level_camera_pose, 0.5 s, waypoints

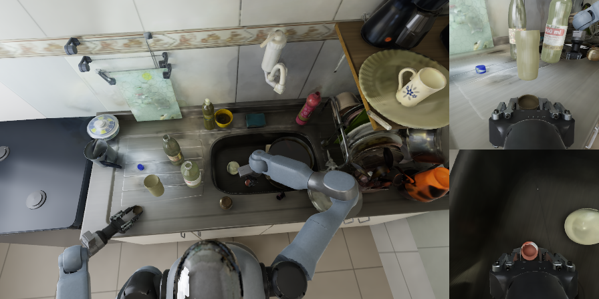R 126 1251 385, -8 100 -3, -33 0 94, 35. L -416 1101 207, 59 39 70, 76 0 -65, 43. Camera 1266, -1 90 43, 100 1 0
R532813346492600497467500594035 L396775302559539570576500435043

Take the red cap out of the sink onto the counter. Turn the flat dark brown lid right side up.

R529796347492600497467500594023 L396769307540549577567542438031
